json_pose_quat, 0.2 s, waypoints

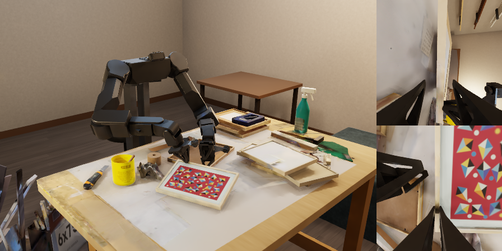R 525 -172 80, 21 36 -91, 35 -90 -28, 9. L 583 -107 70, 59 -73 -34, 15 -31 94, 55. Camera 1662 -1186 806, -70 63 -34, 67 74 0
{"right": {"position": [0.525, -0.172, 0.080], "rotation": [0.165, -0.965, -0.156, -0.134], "gripper": 0.009}, "left": {"position": [0.583, -0.107, 0.070], "rotation": [0.534, 0.782, 0.242, 0.214], "gripper": 0.055}}

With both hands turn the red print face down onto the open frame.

{"right": {"position": [0.526, -0.171, 0.080], "rotation": [0.165, -0.965, -0.156, -0.130], "gripper": 0.000}, "left": {"position": [0.589, -0.124, 0.064], "rotation": [0.534, 0.783, 0.237, 0.215], "gripper": 0.056}}
